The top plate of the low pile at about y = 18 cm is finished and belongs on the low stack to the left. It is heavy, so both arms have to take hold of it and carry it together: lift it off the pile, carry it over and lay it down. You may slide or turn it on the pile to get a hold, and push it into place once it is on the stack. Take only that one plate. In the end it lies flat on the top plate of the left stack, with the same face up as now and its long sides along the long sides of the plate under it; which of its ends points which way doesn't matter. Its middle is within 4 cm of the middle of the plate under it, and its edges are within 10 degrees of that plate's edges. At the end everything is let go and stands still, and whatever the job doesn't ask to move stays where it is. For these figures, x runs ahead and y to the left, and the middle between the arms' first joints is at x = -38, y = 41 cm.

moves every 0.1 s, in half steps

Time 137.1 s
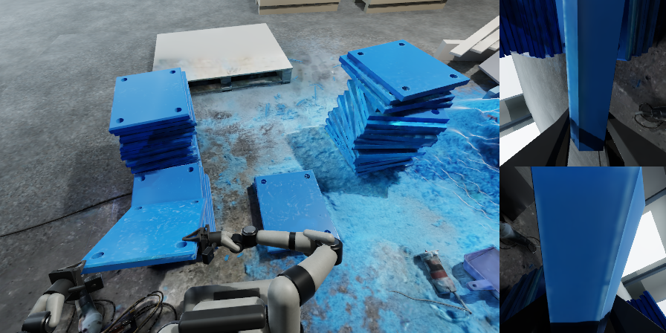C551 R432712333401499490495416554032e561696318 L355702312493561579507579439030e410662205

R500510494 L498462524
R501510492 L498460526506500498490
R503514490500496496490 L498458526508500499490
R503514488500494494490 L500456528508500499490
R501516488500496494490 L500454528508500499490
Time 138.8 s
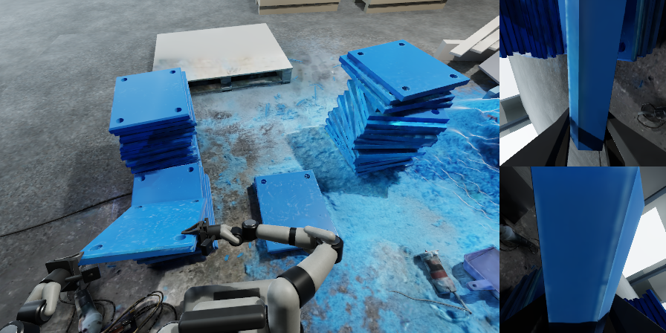C551 R432708337401502488491419558032e561693319 L355696317494563577508578438031e407660208

R504498494493490491490 L499470514510502503490
R505494492492492493490 L499470514510500503490
R505492492490494493490 L501472514510502503490
R504488494490494495490 L499474512510500503490
R504484496492494497490 L499474512510500503490
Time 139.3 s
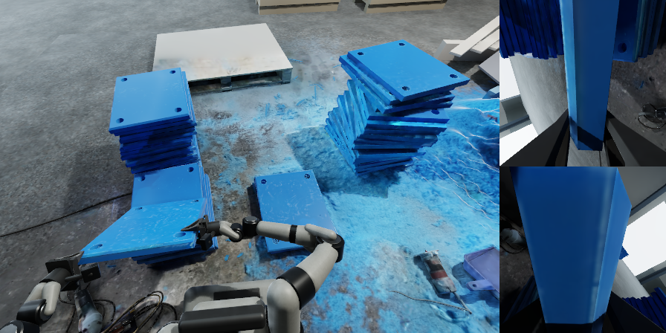C551 R432706338401505485487424563031e561690319 L355696317494563578508578438031e407660208

R504476500492494499490 L499474512510500503490
R504478498494494500490 L499474512510502503490
R504482496 L499474510510502503490
R504486494 L501478510508502503490
R503486492 L499480508506500502490
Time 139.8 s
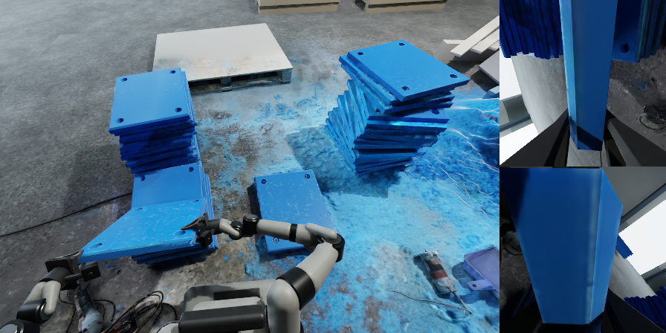C551 R432705339401506484485426565031e561690319 L355695318494562579508579439032e407660208

R505486492 L499480508506502502490
R505486492 L502480506506502502490
R503486492 L500482506506502502490
R503486492 L500482506506500502490
R503486492 L500482506506500502490
R505486492 L500482506506502502490
R505486492 L498482506506500502490
R503486492 L500482506506502502490
R503486492 L502482506506502502490
R505494486504496504490 L502490500510500503490
R505502480506496504490 L501496492512500503490
R506514468510496505490 L502512478516500503490
R507522462512496503490 L502522472516500503490
R507530458514496503490 L503530466518500503490
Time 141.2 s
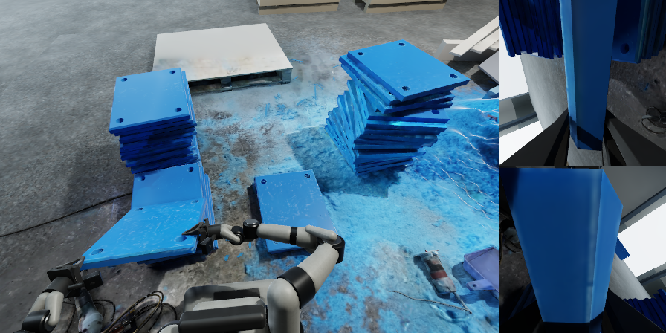C551 R433709335401506485486422561031e561691319 L355700313493556583507583445032e410663205

R507534458516496505490 L503532464520500503490
R507538458516496503490 L507536464520502503490
R507540460516496503490 L507536466520500503490
R507540462514496503490 L502536470520500503490
R505542464514496503490 L500536472520500503490
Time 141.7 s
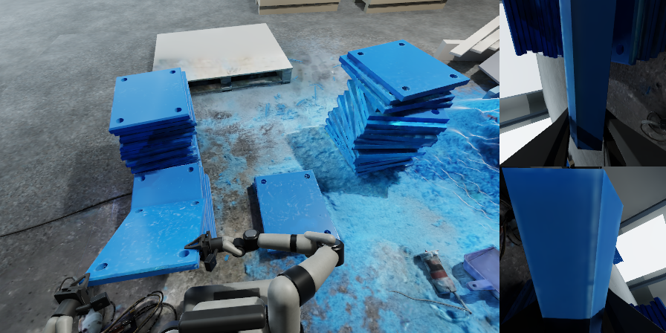C551 R434720327401506485487414550031e562696317 L357713304493544589506590456032e414670200

R504540470512498503490 L502532478518500503490
R504536474512498503490e505536488 L499528480518498503490
R504528478510498503490e507536486 L499520486514498503490
R503522484506498500490 L499512490512498503490
R501510490 L498498500508500503490
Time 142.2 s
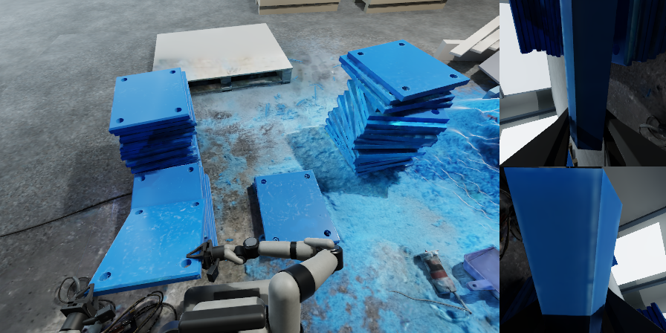C551 R435728322401505485489410542031e563703315 L358721299492537593505593464032e416676198

R500502494 L498490504506500502490
R500500496 L498486506
R500500496 L498486506
R500500496 L498486506
R500500496 L498486506
L498486506
R500500496 L498488506
R500500496 L498486506
R500500496 L498486506
R500500496 L498486506
R500500496 L498486506
R500500496 L498486506
R497506520504504496490 L494488522
R493512544506512494490 L493488540
R491508562506508494490 L492486556504496502490
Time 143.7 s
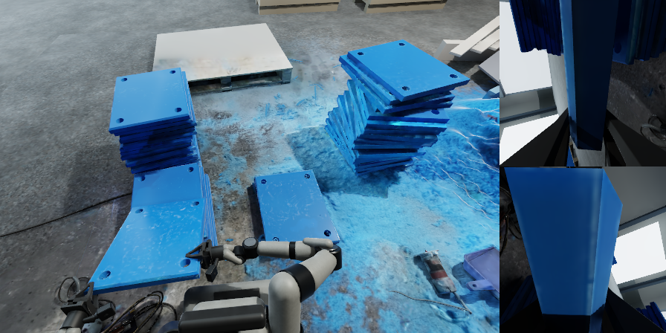C551 R434728324401505486489410541031e562704316 L356722301491536593504593464032e414677199

R494506576504506494490 L497484562
R500500500500500500490 L500500500500500500490
R500500500500500500490 L500500500500500500490
R501500482 L498494500
R501496486 L497490490
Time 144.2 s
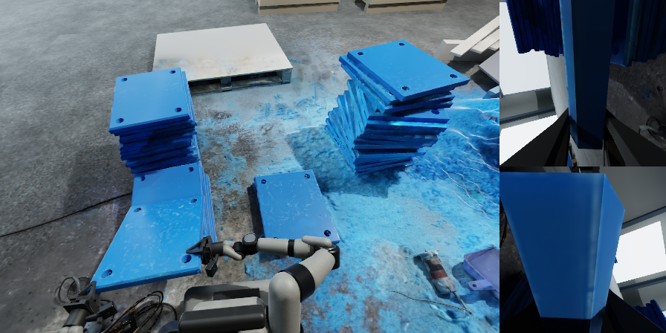C551 R433730327401507486488409541031e561704317 L357724301492537592505593463031e414677199

R501494488 L495490480
R499494488 L496492472
R497494492 L494492469
R496492496 L494492469
R498492502 L496490470
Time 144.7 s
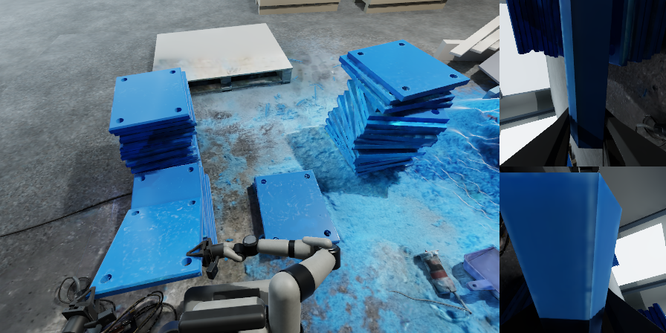C551 R434730324402507484487410541031e561704316 L358724296493538592505593463031e417678198

R498492506 L496490470
R497494508 L494492467
R497494512 L494492467
R497492514 L493494459
R497492514 L493494455
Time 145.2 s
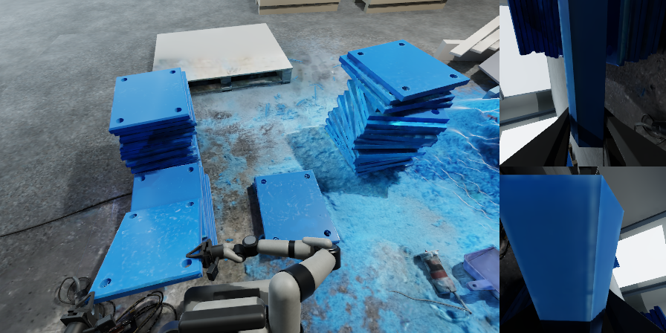C551 R434730323402507482486410541031e561704316 L359723293494537593504593463032e420678196

R497492516 L489494457504494500490e521494492
R497494516 L490494467504494500490
R496494522500506500490 L487498487502494500490
R496494522500506502490 L483498483500492500490e506490500
R498494522500506502490 L489498487500494500490e504488500
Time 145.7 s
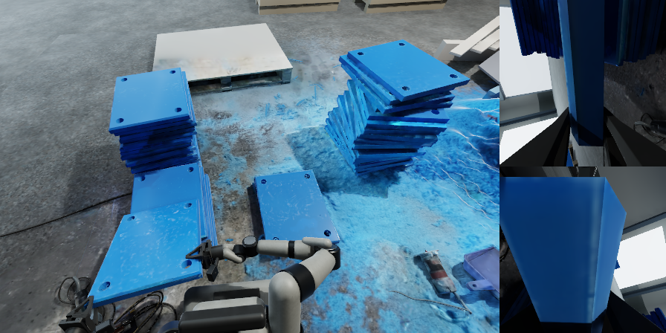C551 R434730322402507482486410541031e561704316 L360723290494536593504593464032e422679196

R498494522500506500490 L489498489500494500490
R498494522500506500490 L487498489502494500490
R498494522500506500490 L487498489502494500490
R496488522500506502490 L491502489500494500490
R496484524500506504490 L493506487498494500490
R494476524499506508490 L495514488496494498490
R494468524499508510490 L499522486492496497490e510508495
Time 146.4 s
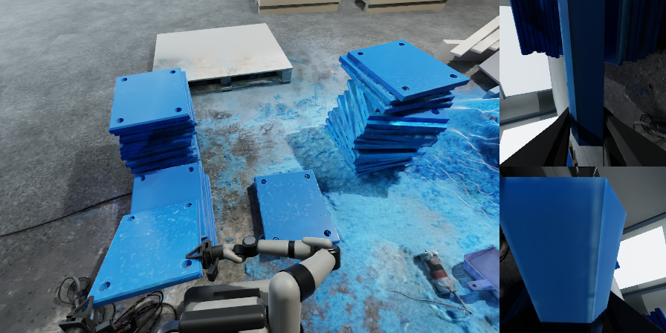C551 R434729322402506481486410541031e561705316 L360723289494536593505593464032e422678196

R494462526501508514490e502522494 L503530484490496497490e512508495
R492456527501508516490e503526492 L507536482488496495490
R492450525499508518490 L509544483486496495490
R490442525501508518490 L513550481482498493490
R488434525501508520490 L518558479480498493490
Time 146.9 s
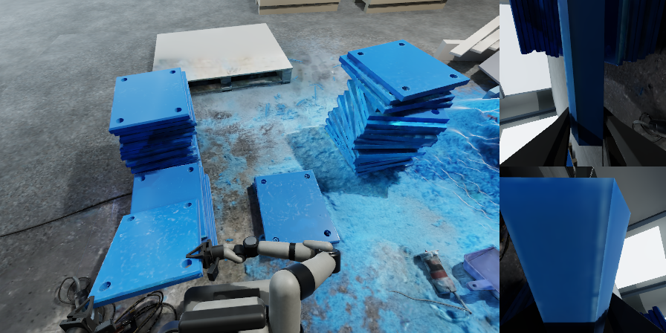C551 R434729323402504482488410542030e562708314 L360723289493537593505593464032e423679195

R488428523500506522490 L520564477479498492490
R486420523500506526490e496522498 L524570476477500490490
R486412521500506528490e494528498 L526578474475500490490
R485404517498506532490 L528582472473500490490
R485394513497506534490 L530586470471500490490
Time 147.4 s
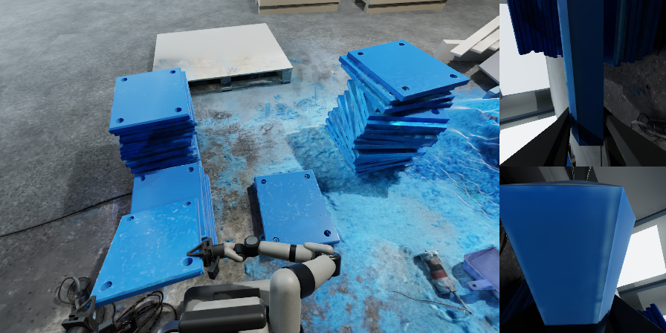C551 R434730325401504484490409541030e563712313 L361724290493538592506593463032e423678195

R483388511497504536490 L532592468471500488490
R483380511499504538490 L537598467469502488490
R483372509499504542490e488524503 L539602465467502488490e502474506
R481366507497504544490e486528501 L543606465465502487490e502472506
R500500500500500500490 L500500500500500500490
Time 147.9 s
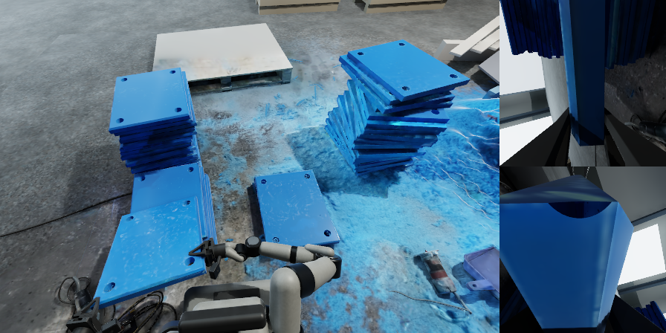C551 R435732326401505485489409540031e563713311 L363726289493540591508592461031e423676196

R500500500500500500490 L500500500500500500490
R500506498 L506516494
R500506498 L500512494494500498490
L494504496494500498490
L488492499494500498490
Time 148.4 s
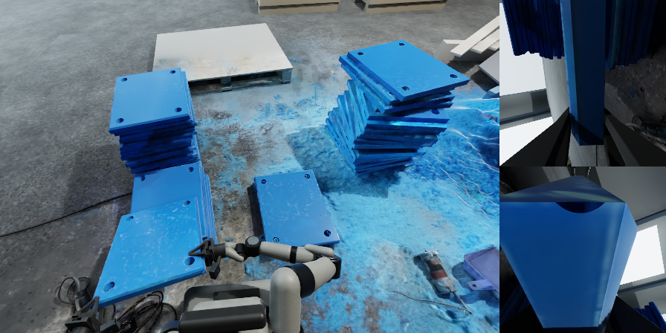C551 R435732326401505485490408539030e563714311 L363726289494540591508591460031e423676196

L484484501
L480478503
L476476500
L474474500
L470472500500494502490
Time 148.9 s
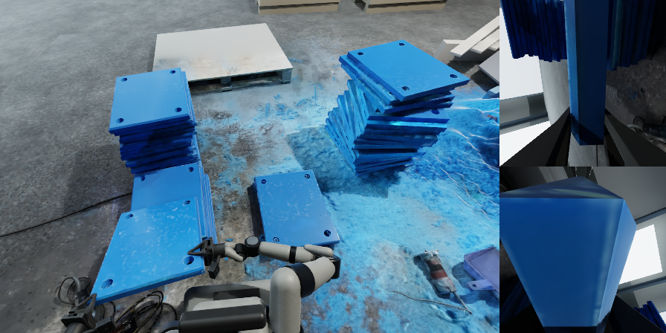C551 R434731326401503485492409540030e563714312 L362723291497543590508590458030e420673197

R500504496 L468470498502492502490
R502506496 L464468497502492502490
R502508496 L460464497502492502490
R504510494 L462470493504490502490
R504512494 L465478489504488500490
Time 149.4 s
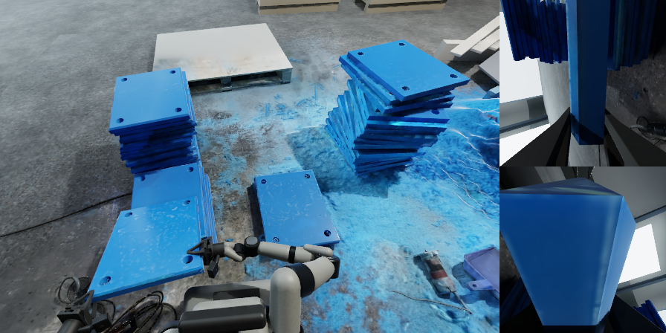C551 R434730327401501486493409541030e562714312 L361719293499544590506590456030e418671198

R506514494 L467482488504488500490
R506514494 L467482488504488500490
R506508496500498494490 L469486486502488500490
R506504498500496494490 L471492486500488498490
R504498500501496492490 L473498484498486496490
R504494500500496494490 L477504482496486494490
R504490502500496494490 L479508480494488494490
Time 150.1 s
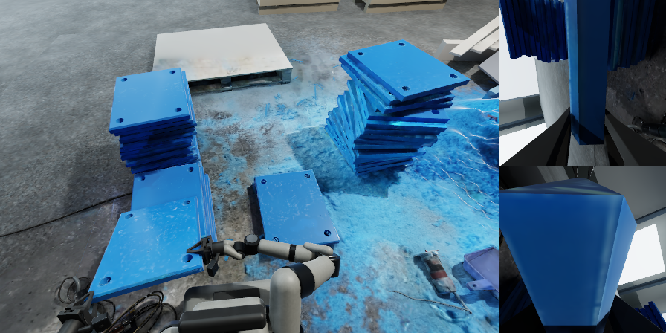C551 R434728327401504484490410541030e562713313 L361720293499545589510589455030e418669199

R504488504500496496490 L481512481492488493490
R504484504 L485516481490490493490
R504480504 L488520479490490495490
R502476504502498502490 L490524479490492495490
R502472504504498504490 L492532475488492495490
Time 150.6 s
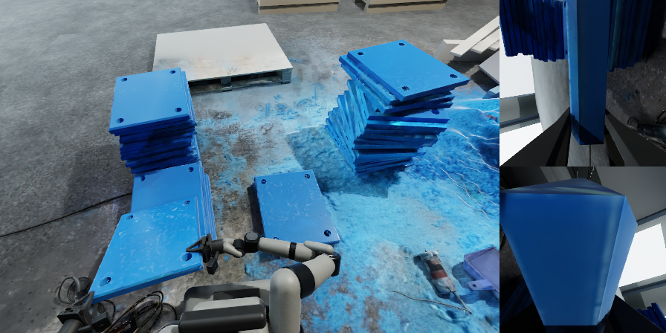C551 R434727328402506483487410542031e562711313 L361721292499547588513588454030e418668199

R502466504503498508490 L496538474486492495490
R502460504503498510490 L498544472484494493490
R500452504505498512490 L500550470482494493490
R500446506505498514490 L502556468482494493490
R500440506505498516490 L507562466480496493490
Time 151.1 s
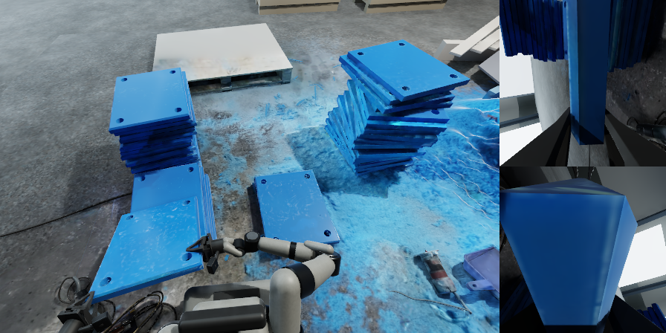C551 R434727328402506482487410542031e562711313 L361721292499547588514588454030e419668199

R500434506505498518490 L509568465479496490490
R498426506505500520490 L511572461477496490490
R498420506506500521490 L513578459475496490490
R498414504506498523490 L513584457473496490516
R496408504506498525490 L515588455471498490516
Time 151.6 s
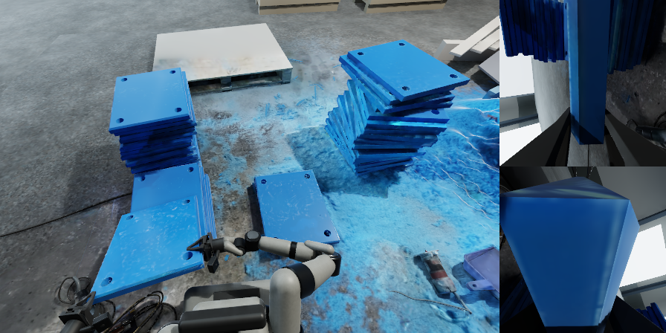C551 R435727330402507483487410541030e563711313 L361722291498547588515587454036e419668199

R496408502506498527490 L515588461471496492515
R487406489504496528490 L534578478475500492500
R483404485502496528490 L535576487477500492500
R483404487502496528490 L539576491477500492500
R483404487502496528490 L539578493477500492500
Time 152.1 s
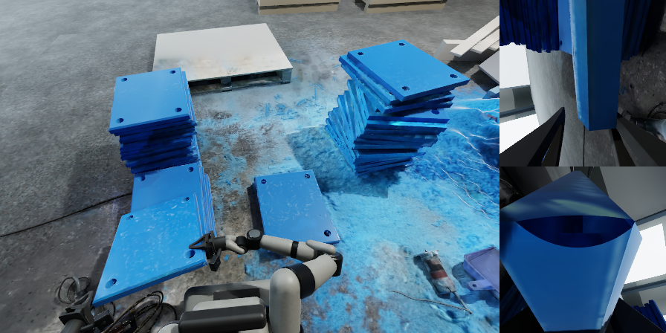C551 R436728331402508484486409539031e564710313 L359724292492549587517586452045e419668199

R483404487500496528490 L541578493479500492500
R483404487500496528490 L541578493479500492500
R483402487500496528490 L541578493477500492500e500490506
R483402487500496528490 L539578491477500492500e497486508
R483404487500496528490 L539578491477500492500
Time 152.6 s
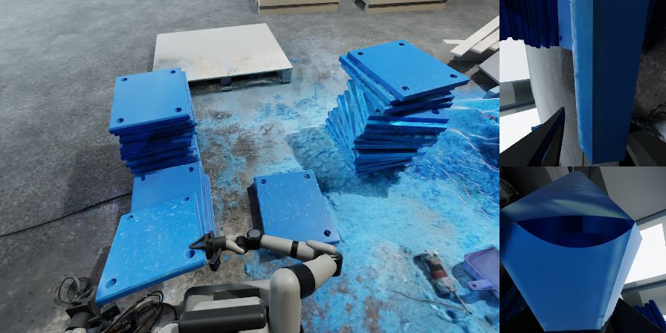C551 R436728331402508484486409539031e564710313 L360726297486549586517587453045e419668199

R483404485500496528490 L539576485479502490460
R483404485502496528490 L538572477479504490460
R483404485502494528490 L536566477479506490468
R483404485502494528490 L536568477479506490469
R483404485502494528490 L536568477479506490469
R483404485502494528490 L536568477477504490490
R483410485502494526490 L528556480480504493490
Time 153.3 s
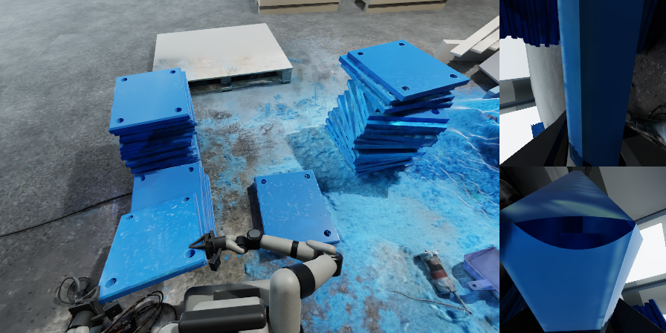C551 R436728331402508484486409540031e564710313 L360727297485549586518587453032e419668199

R483416485500496524490 L525550482482504493490
R483422483500496522490 L521542486484504495490
R483428483501496520490 L517536487484502495490
R483434483501496518490 L515530489486502497490
R483438483501496516490 L513526489488502497490
R483442483501494514490 L511522491492502497490e498486506
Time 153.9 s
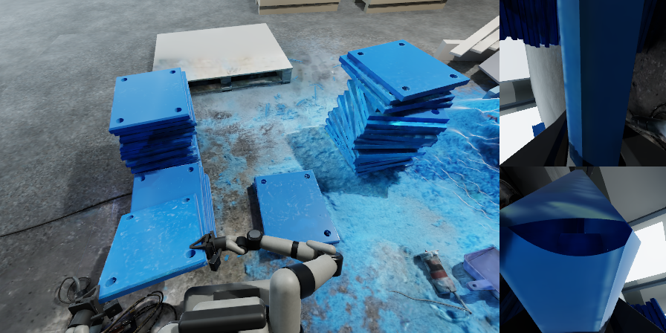C551 R436728331402508485486410541030e564710313 L360726298485550586516587453031e419667199

R483446485501494512490 L509518493492500497490e498486506
R483450485501494512490 L505516492494500498490
R483456483501494510490 L502512494494498498490
R483462483501496508490 L500506496496498498490
R485468483500496506490 L496500498498498500490
